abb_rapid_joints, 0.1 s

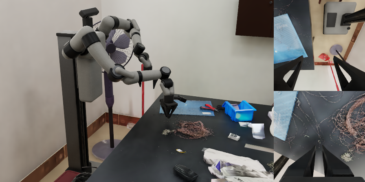R joints -38 1 -44 -71 -23 89 -57, 496 -45 34, -1 1 -100, 70 -72 -1, 18. L joints -54 72 -75 -141 -6 57 -58, 300 172 123, -2 -1 -100, -100 2 2, 89. Camera 898 -1726 815, -31 89 -34, 94 33 0
T_ROB_R: MoveAbsJ [-37.7,0.7,-44.5,-71.4,-22.7,89.0,-57.0], vmax, fine, tool0;
T_ROB_R: g_MoveTo 18.4;
T_ROB_L: MoveAbsJ [-54.0,72.2,-75.4,-140.9,-6.5,57.4,-57.9], vmax, fine, tool0;
T_ROB_L: g_MoveTo 88.9;

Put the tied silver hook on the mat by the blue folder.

T_ROB_R: MoveAbsJ [-36.7,-0.5,-43.5,-69.8,-23.5,87.8,-55.3], vmax, fine, tool0;
T_ROB_R: g_MoveTo 19.7;
T_ROB_L: g_MoveTo 88.8;
